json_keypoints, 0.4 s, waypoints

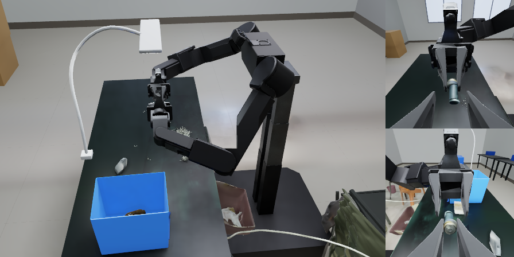R 431 8 265, 0 99 -10, 100 0 0, 17. L 434 43 268, 0 -99 -10, -100 0 0, 41. Camera 432 1384 1056, -9 -82 -56, -99 11 0
{"right": {"points": [430.7, -111.8, 276.8, 412.2, 7.6, 264.6, 449.3, 7.6, 264.6]}, "left": {"points": [434.0, 162.7, 280.0, 402.8, 43.5, 267.5, 464.2, 43.2, 267.8]}}

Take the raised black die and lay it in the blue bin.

{"right": {"points": [431.2, -113.8, 277.3, 421.8, 5.6, 264.9, 441.8, 5.5, 264.9]}, "left": {"points": [432.8, 150.0, 277.6, 401.0, 30.9, 265.4, 462.8, 30.4, 265.3]}}
